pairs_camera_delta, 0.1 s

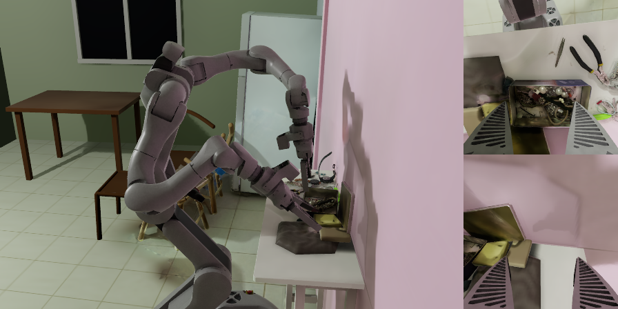R 265 203 1422, 77 58 25, 3 36 -93, 119. L 296 109 1722, 17 94 30, 25 -33 91, 119. Base. Camera 821, 0 -94 -34

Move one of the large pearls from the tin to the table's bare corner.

R: rotation rx=-0.1 ry=-0.1 rz=-0.1 | L: position x=+0 y=+0 z=+0 rotation rx=+0.0 ry=+0.0 rz=+0.0 | base forward=+9 left=-4 turn_left=+0.1
